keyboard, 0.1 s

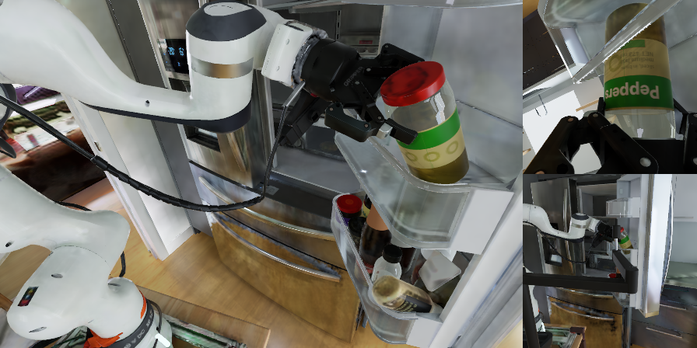R 185 141 293, 70 30 -65, 71 -41 57, 69. Camera 862, -6 57 82, 99 11 0

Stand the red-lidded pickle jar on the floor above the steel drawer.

> a10 r6 w1 i1 e1 l3 x40
